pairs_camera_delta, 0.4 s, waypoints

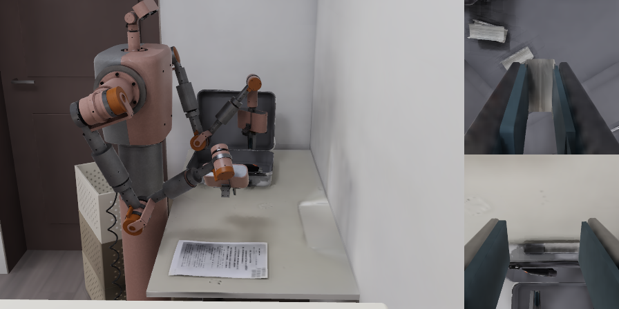R -10 124 1832, 9 47 88, -99 -4 13, 32. L 86 -38 2324, 0 94 34, -75 -22 62, 11. Camera 879, 0 -94 -34

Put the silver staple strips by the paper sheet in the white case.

R: position x=+0 y=+0 z=+0 rotation rx=+0.0 ry=+0.0 rz=-0.1 grip=-1 | L: position x=+6 y=+36 z=+18 rotation rx=+0.5 ry=+0.1 rz=-0.6 grip=-11
